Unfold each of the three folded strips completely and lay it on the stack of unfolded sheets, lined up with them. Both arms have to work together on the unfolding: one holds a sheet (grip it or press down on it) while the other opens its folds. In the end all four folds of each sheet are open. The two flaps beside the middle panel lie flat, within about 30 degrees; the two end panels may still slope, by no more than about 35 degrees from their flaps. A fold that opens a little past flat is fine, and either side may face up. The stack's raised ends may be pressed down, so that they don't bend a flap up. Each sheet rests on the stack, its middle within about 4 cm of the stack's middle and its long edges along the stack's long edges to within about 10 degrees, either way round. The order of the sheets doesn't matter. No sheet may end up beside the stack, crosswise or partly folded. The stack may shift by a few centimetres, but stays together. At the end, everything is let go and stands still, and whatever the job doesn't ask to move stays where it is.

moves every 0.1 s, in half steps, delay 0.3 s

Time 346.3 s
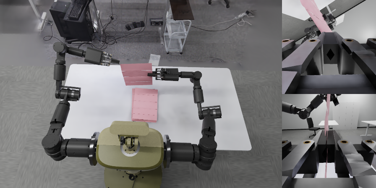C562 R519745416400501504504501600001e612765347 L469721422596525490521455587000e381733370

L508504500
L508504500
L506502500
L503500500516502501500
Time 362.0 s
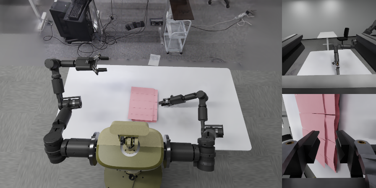C562 R550828396421561505561579497027e620788323 L454719417600494495496505400076e377759362

R504482501
R501482501500500500540
R500476500500500500540
R500470500500500500540
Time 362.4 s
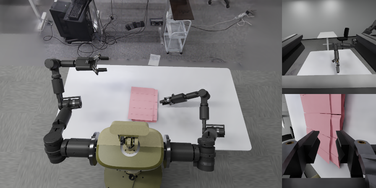C562 R551823396421561505561579497027e621786324 L454719417600494495496505400076e377759362

R501472499500500500521
R500472500501500499509
R501472501
R501474501
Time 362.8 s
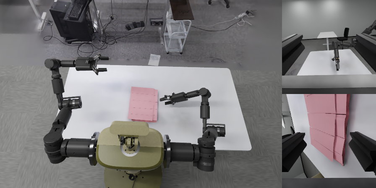C562 R551818396421561505561579497075e622785325 L454719417600494495496505400076e377759362

R500486500
hold
hold
hold
